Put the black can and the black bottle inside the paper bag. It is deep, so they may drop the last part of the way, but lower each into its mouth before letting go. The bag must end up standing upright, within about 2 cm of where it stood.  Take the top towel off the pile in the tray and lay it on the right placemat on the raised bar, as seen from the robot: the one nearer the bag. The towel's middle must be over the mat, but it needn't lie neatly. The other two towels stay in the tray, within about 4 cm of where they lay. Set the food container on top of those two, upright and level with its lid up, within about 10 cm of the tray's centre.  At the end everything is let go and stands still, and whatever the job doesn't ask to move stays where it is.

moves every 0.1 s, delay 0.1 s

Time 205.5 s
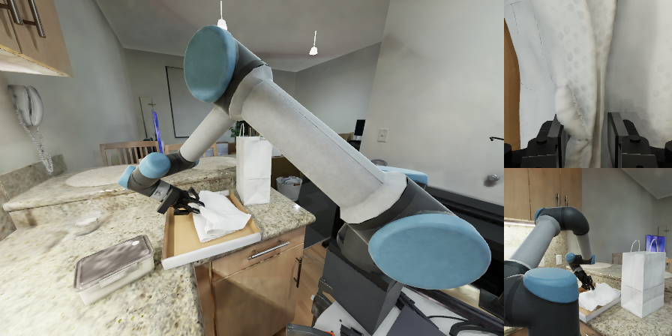C517 R443595407568564536443577471024

hold
hold
hold
hold
R498491499500498500490
R496465495500493500490
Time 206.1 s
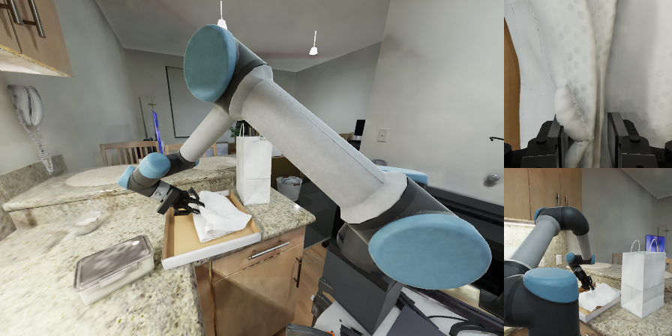C517 R443595406568564535444577470024

R494428489501485499490
R494387480502476498490
R496401482502479498490
R501377475504474497490
R508361468505471495490
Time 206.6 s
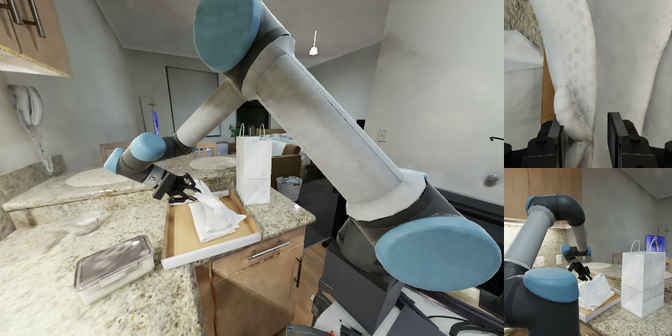C517 R442571402562563548450578462024

R509386473505476496490
R516376468506474495490
R523378466506474494490
R520405473505479495490
R522412474505481495490
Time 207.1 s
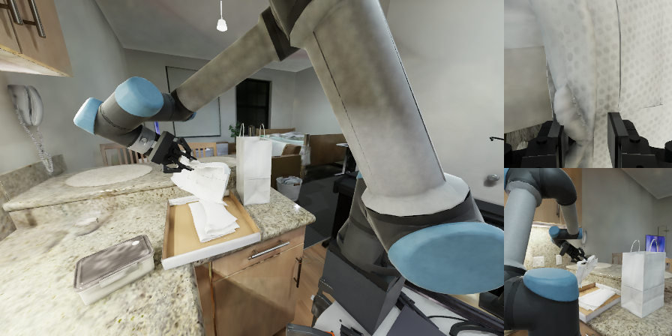C517 R445534392549557566466582455024

R519432480504485496490
R514453486503490497490
R509470492502494498490
R505484496501496499490
R503492498
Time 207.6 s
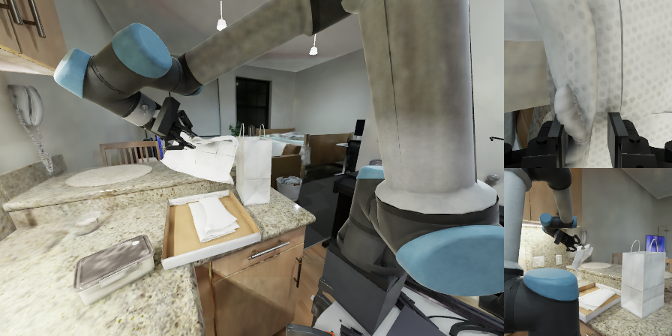C517 R450518387542553573473585454024

R501496500
R501498500
hold
hold
hold
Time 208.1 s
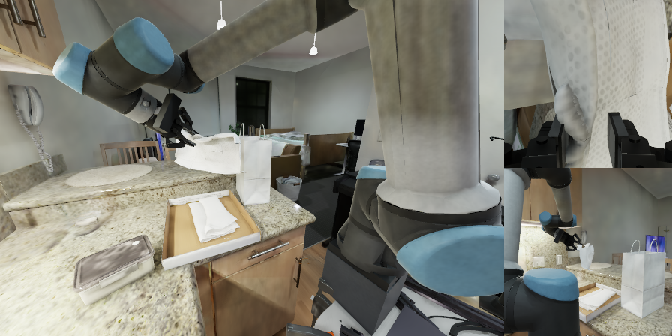C517 R450517387541553574474585454024

hold
hold
hold
hold
R497501503
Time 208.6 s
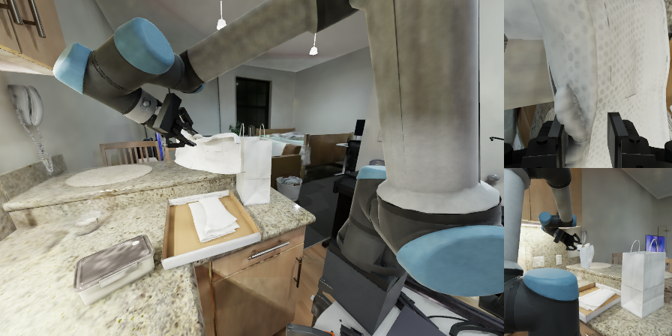C517 R450517387541553574475585454024

R489501510499500500490
R478502523497500501490
R465503539496500501490
R452505558494499502490
R441507577493498502490
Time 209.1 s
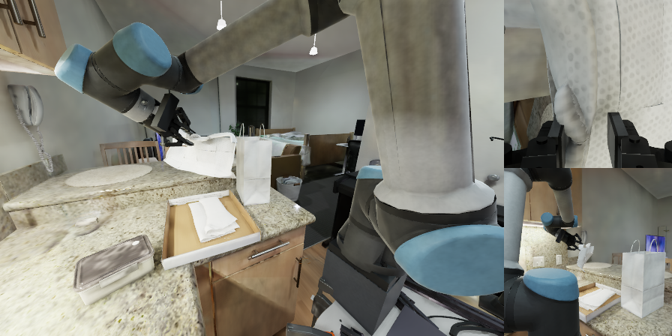C517 R445517393540555573474584452024

R434508595492496503490
R431510613493495503490
R447508593495496503490
R449509605495495503490
R453511618496494503490
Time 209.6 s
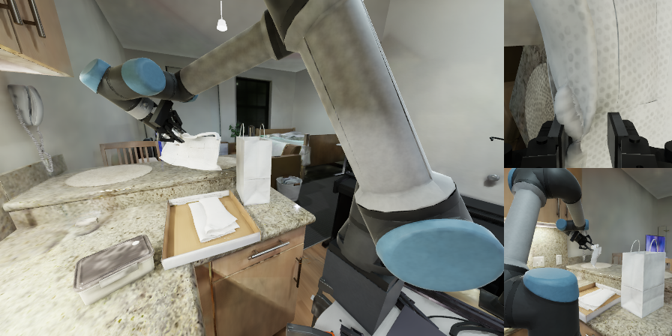C517 R426519421536561571474579445024

R464509596497495502490
R466510613499494502490
R472511626500493501490
R480510603500494501490
R486511616502493501490
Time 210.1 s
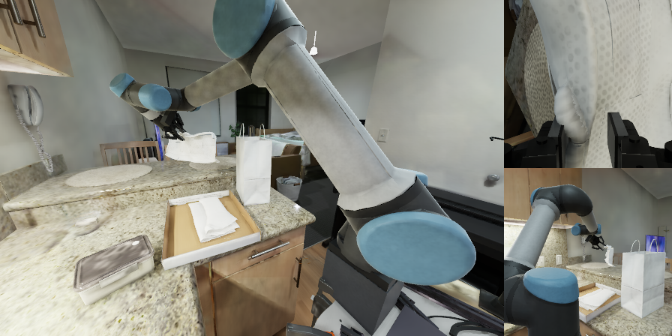C517 R415521454530563572476578442024

R494511625503492500490
R498509600503494500490
R504510609504494499490
R512510611505494498490
R519510615506493497490
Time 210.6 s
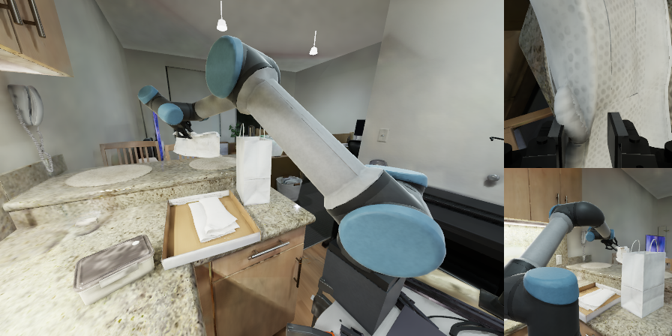C517 R414523486524561576480579443024

R524510612507493497490
R527509601507494497490
R527508583506495497490
R522507561505497497490
R516506540503498498490
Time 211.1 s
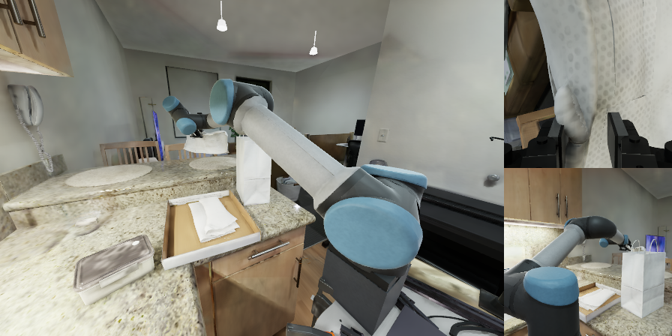C517 R421525516521555581486584447024

R510505524
R506505513
R503504507
R502504505
R501504504
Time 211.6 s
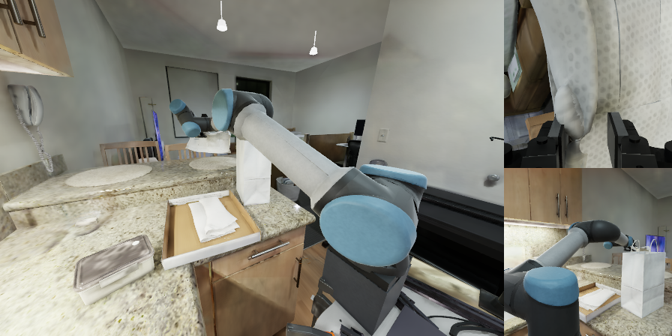C517 R423525521521553582487585449024

R501504503
R501503502
R501502501
hold
hold
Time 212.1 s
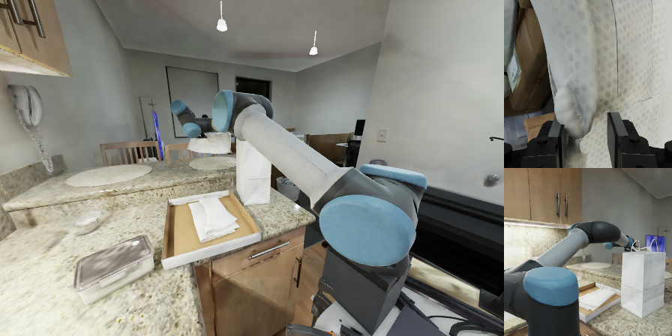C517 R423526522521553582487585448024

hold
hold
hold
hold
hold
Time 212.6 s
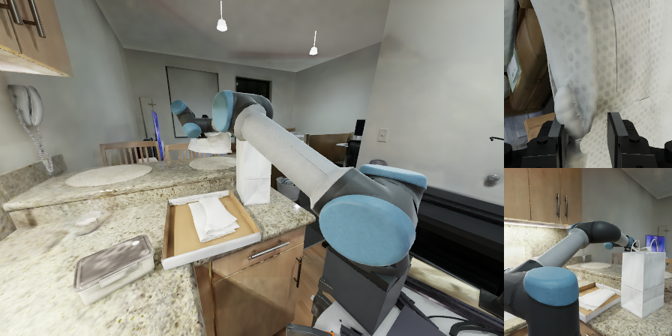C517 R424526522521553582487585448024

hold
hold
R499498499
R499498499
R499498499
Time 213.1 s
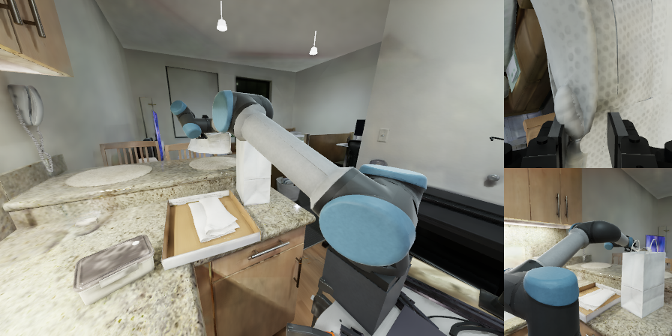C517 R424527522521553582487585448024

R496508496
R490533485503500499490
R483567468505500499490
R479601449507500498490
R483590454506500498490
R486601443506500498490
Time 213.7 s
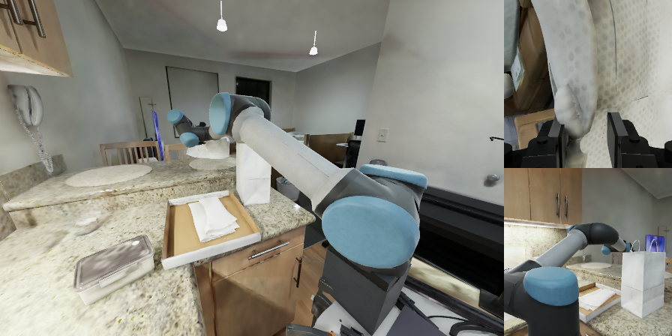C517 R419542514521549584488587452024

R492598440506500498490
R496586446505500498490
R498564459504500499490
R500542473
R501525485
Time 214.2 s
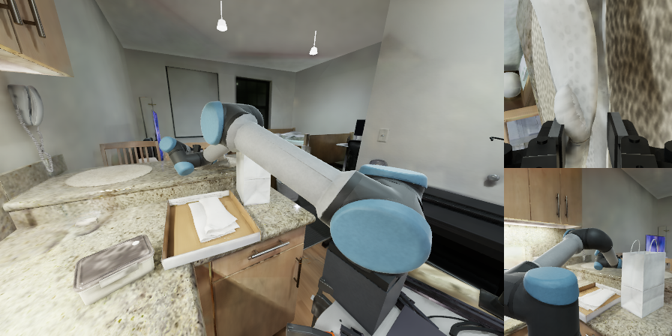C517 R417565500522544587489590457024

R501516492
R500511496
R500508497
R500507498
R500504499
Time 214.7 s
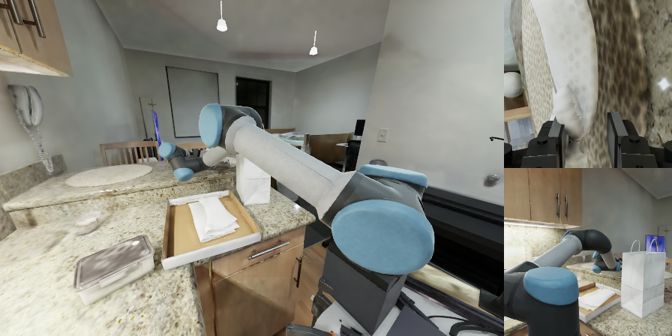C517 R417568498522544587489590458024

R500502500
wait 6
R500498501
R500498501
hold
hold
hold
hold
hold
R500499500500500500533
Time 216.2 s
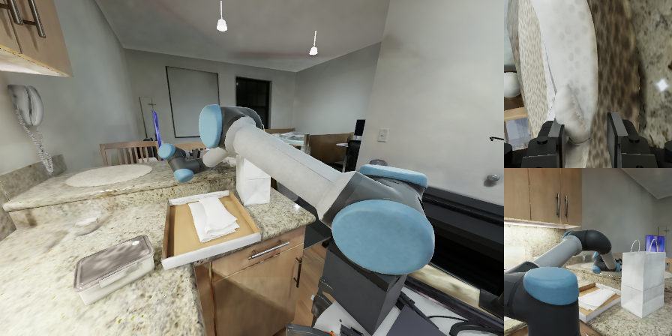C517 R417569498522544587489590457023

R500499500500500500533
R500498500500500500533
R500498500500500500533
R500498500500500500530
R500498500500500500515
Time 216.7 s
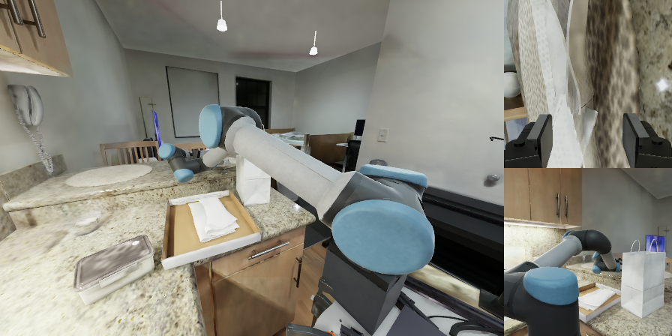C517 R417569498522544587489590457056

hold
hold
hold
hold
hold
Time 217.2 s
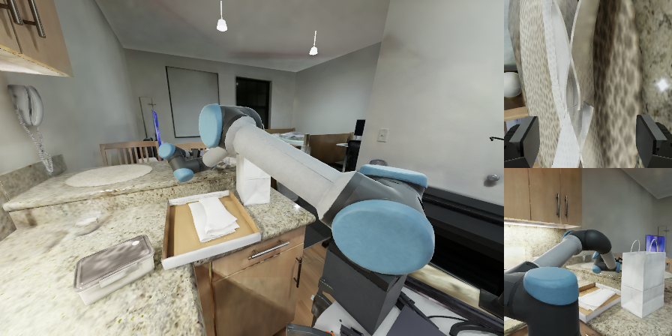C517 R417568498522544587489590458057

hold
R492482480
R477441434
R469401387
R473410396
R481431418
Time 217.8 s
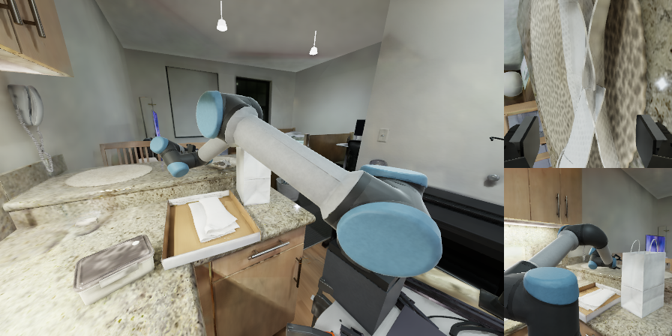C517 R412553482522544587489590457057

R489441427
R494462451
R496474466
R497486479
R498493488
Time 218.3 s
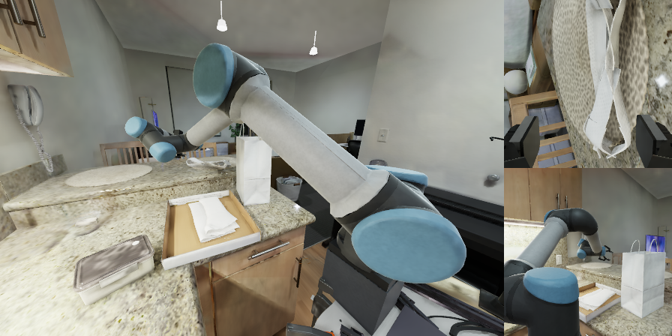C517 R409539465522544587489590457057

R499497493
R499499496
R499500497
hold
hold
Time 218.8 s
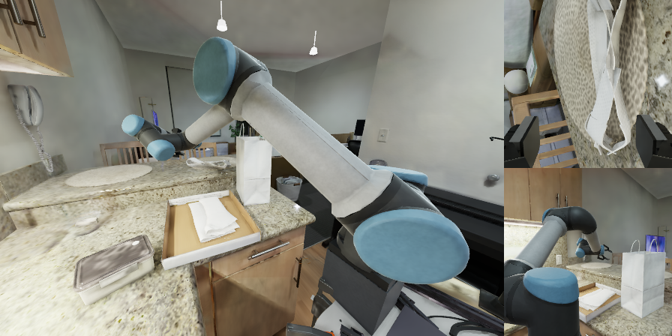C517 R409538464522544587489590457057

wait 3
R498503495500499500500
R490510479500496500500
R480520453500492500500
R470532421500486500500
R463544387500481500500
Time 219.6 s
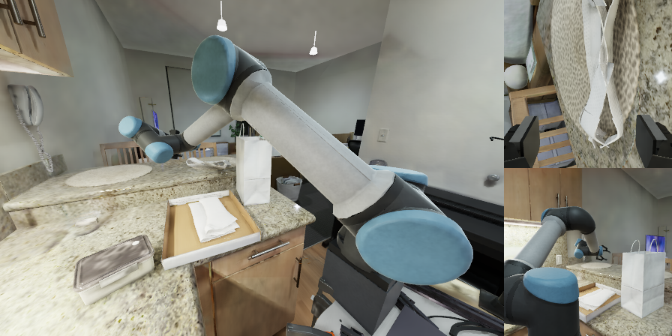C517 R406541457519544588491590457057

R470537403500483500500
R472543380500479500500
R477547357500476500500
R484538382500480500500
R492543358500476500500
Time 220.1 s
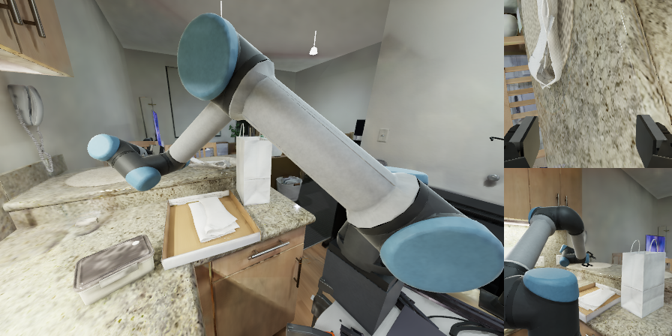C517 R396555421500543590501590457057

R497531394500482500500
R506536370501477501500
R507527401501482501500
R519532375501477501500
R517524404500483501500
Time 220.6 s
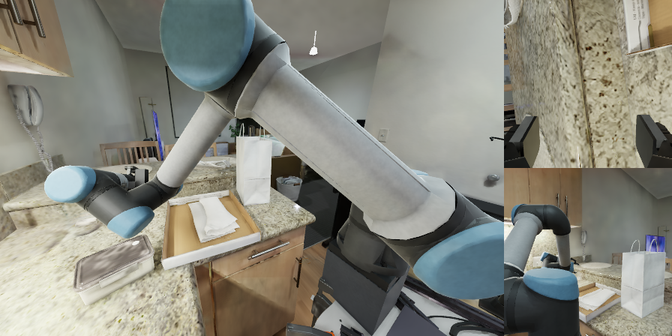C517 R396565386481543588509590458057

R531528381500478500500
R545529366501474500500
R540523390501479500500
R552522383501476501500
R561519386501475501500
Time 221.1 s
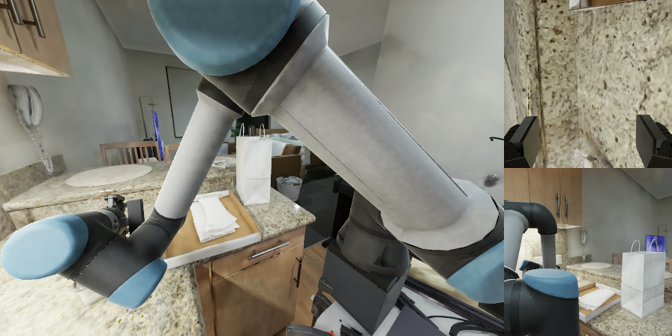C517 R406573350461542582519591462057

R550514412500480501500
R555511414500480501500
R555508424501481500500
R553506432501483500500
R544504447501486500500
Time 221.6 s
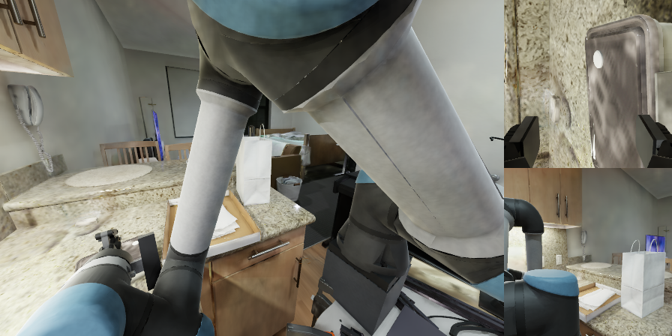C517 R423577323444541572526591468057

R530502465500491500500
R518501480500494500500
R509500489500497500500
R504500495
R501500497
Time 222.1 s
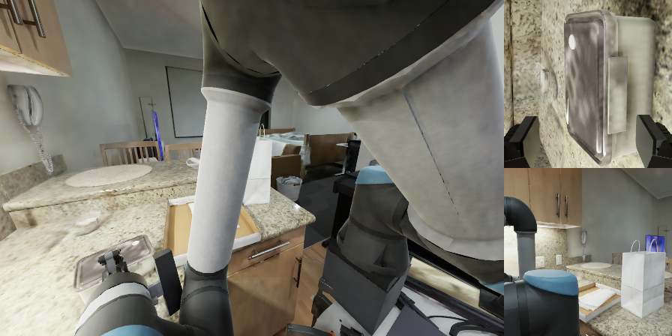C517 R430578314439541568528591470057

hold
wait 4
R487512510
R462537534
R441563560501500501500
R438570569
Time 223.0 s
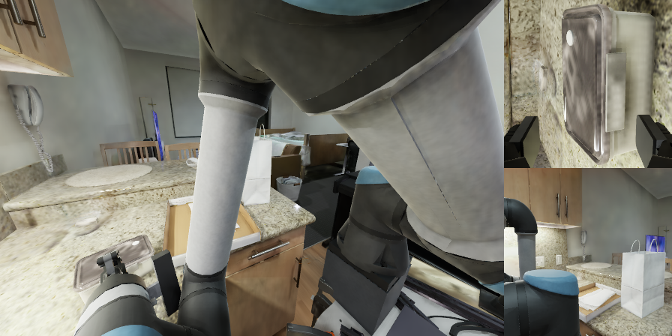C517 R425582317438541567528591470057

R452558558
R470540541
R484524524
R493514513
R498507506
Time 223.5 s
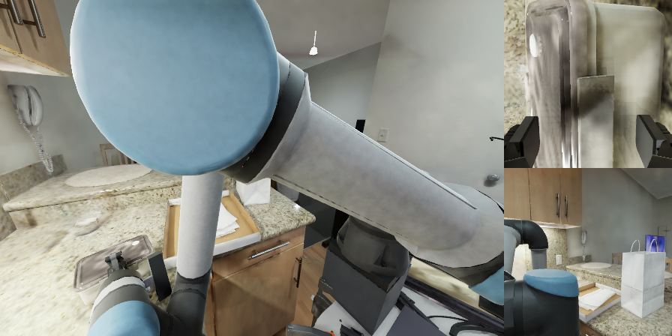C517 R413596332438539567527592471057

R501502501
R502498498
R503497496
R503496496
R502496496
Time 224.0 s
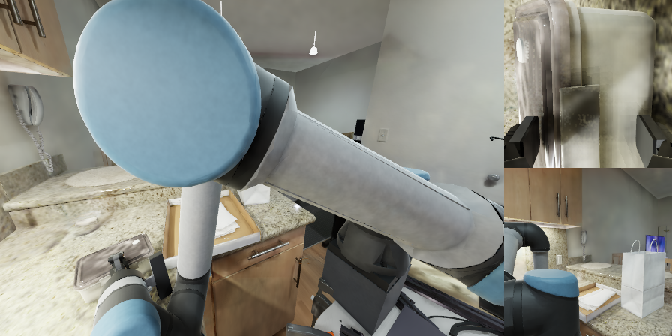C517 R413598333438540568528592471057

R501496496
R500496497
R500497498
hold
hold
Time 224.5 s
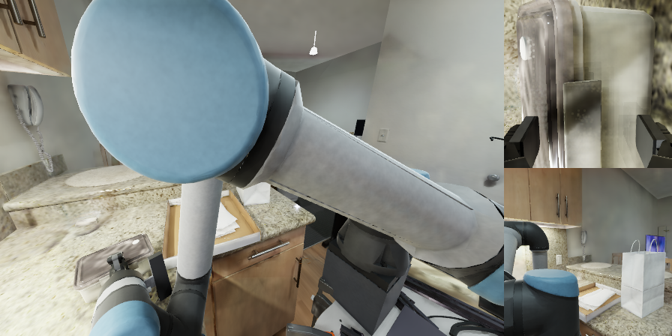C517 R413597332438540568527592471057

hold
hold
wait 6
R500501501500500501460
R500501501500500501460
R500500501500500501460
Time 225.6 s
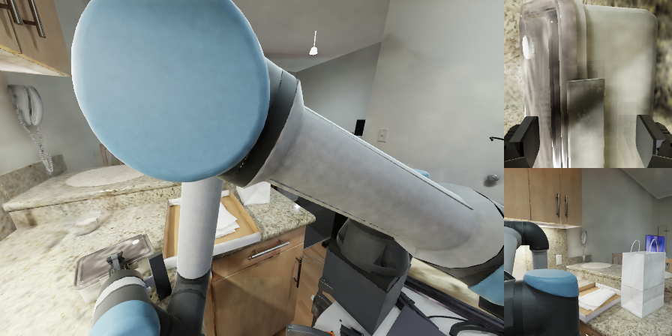C517 R413596332438539568527592471057

hold
R500500500500500500460
R501498500500500499460
R501495500500500499460
R501492500500500499460
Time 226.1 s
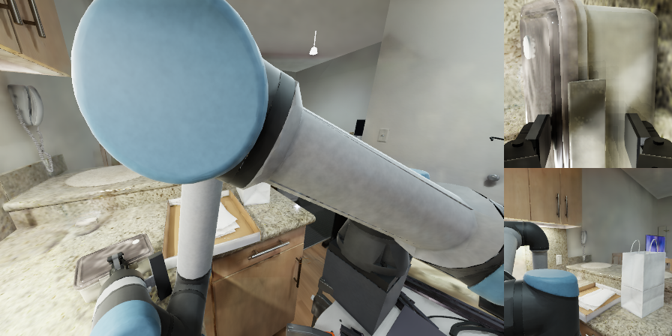C517 R413596332437539568526592471043

R501486500
R500481500
R500476500
R500478500
R500477500
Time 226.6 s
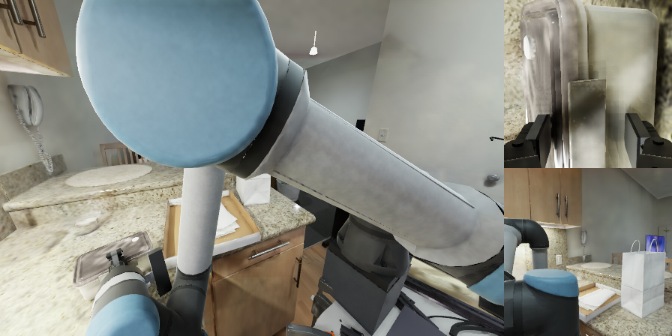C517 R413593332438540567527592471043

R500476500
R500474500
R500476500
R500475500
R500474500
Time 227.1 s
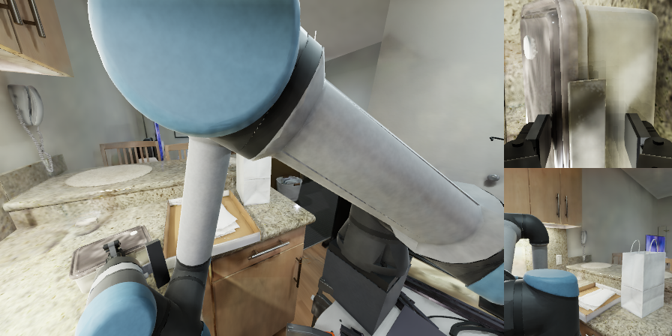C517 R413587332438540567528592471043

R500473500
R500477500
R500482500
R500487500
R500491500
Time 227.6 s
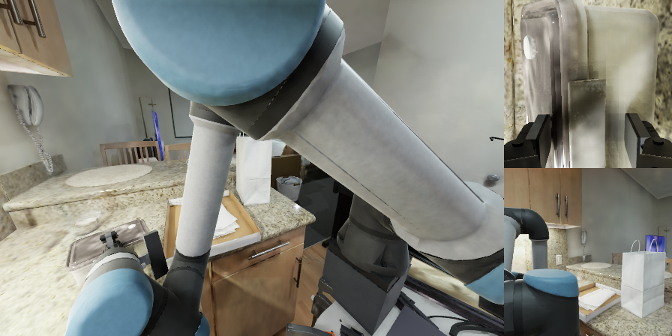C517 R413582332438540567528592471043

R500493500
R500495500
R500497500
hold
hold
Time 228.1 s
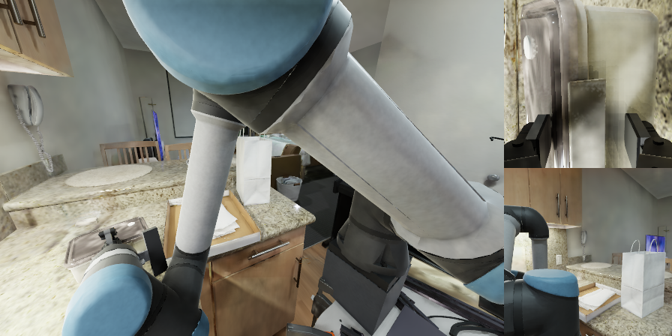C517 R413580332438540567527592471043

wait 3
R504502512500502500490
R516503543500506500490
R535504586500514500490
R561504628500521500490
R554502612500519500490
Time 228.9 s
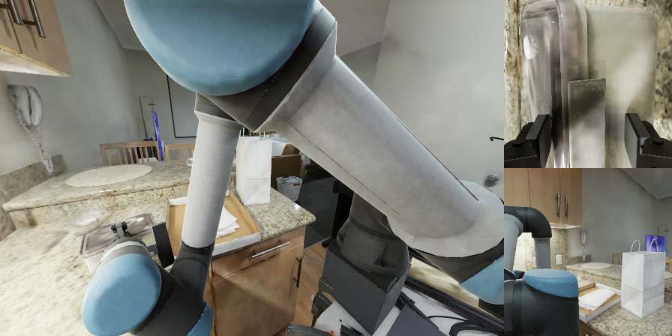C517 R418580345443539572525592469043

R575500629500523500490
R559499594500517500490
R578497606500521500490
R592496607500523500490
R577496585500519501490
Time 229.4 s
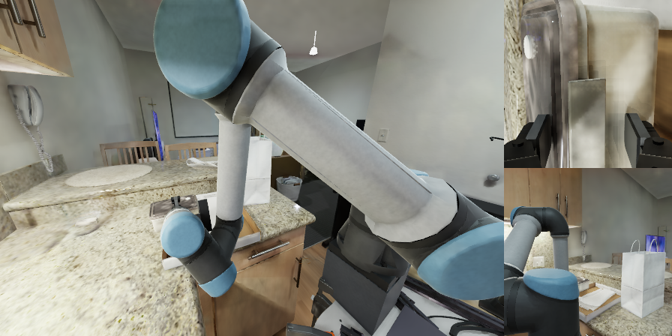C517 R439581379460539583518592465043

R579495578500519501490
R564495558500515501490
R546496540500510500490
R529497524500506500490
R516498513
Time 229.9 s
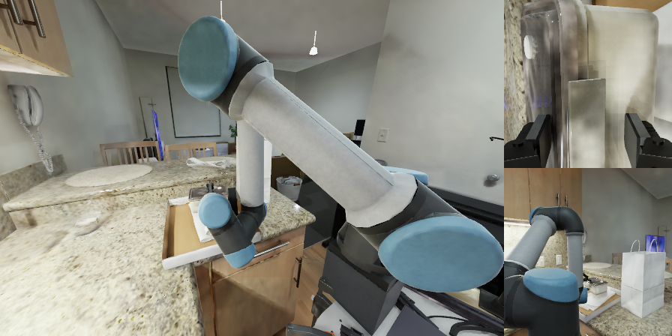C517 R460579399474539588511592462043

R507498506
R503499503
hold
hold
hold
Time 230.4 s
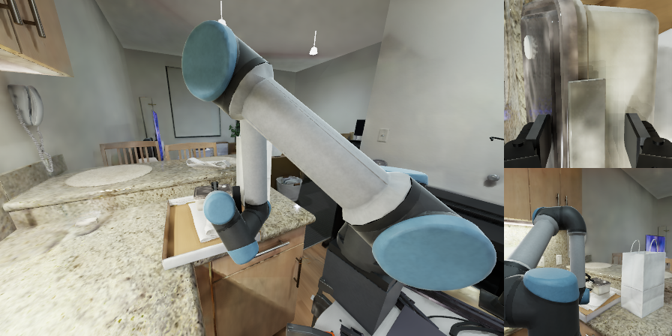C517 R461579400475539589511592462043

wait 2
R499510499
R499529500
R500540499
R500536499
R500527499
R500517499
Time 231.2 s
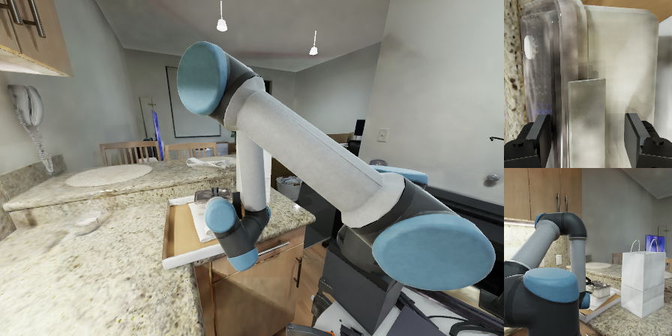C517 R461586400475539589511592462043

R500510499
R500506499
R500504499
R500502499
hold
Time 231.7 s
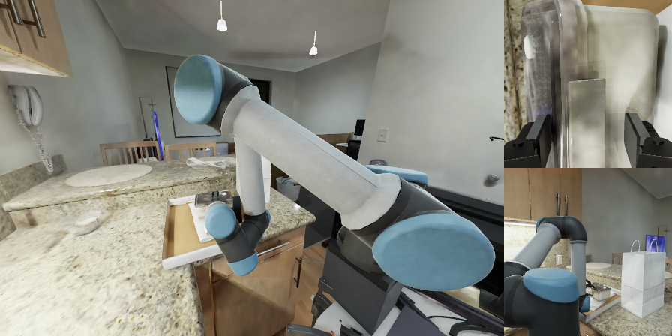C517 R461589400475539589511592462043

hold
hold
hold
R500499500500500500515
R500499500500500500515
R500498500500500500515
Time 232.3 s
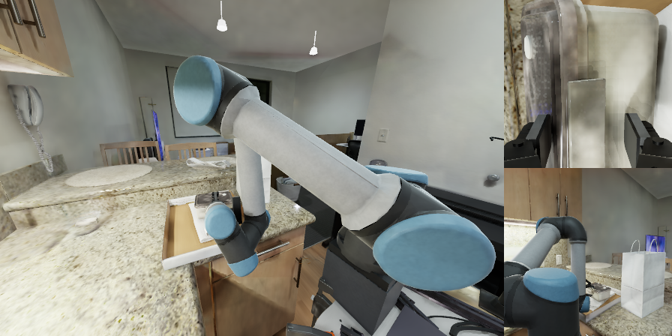C517 R461589400475539589511592462043

R500498500500500500515
R500498500500500500515
hold
hold
hold
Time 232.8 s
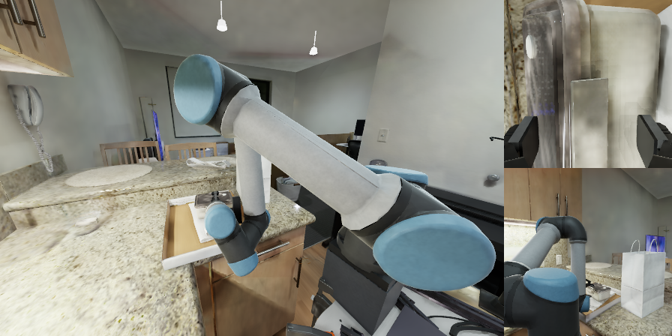C517 R461588400475539589511592462058

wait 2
R501489488
R508463459
R518439432
R523433425
R521446440
R516464460
R510480479
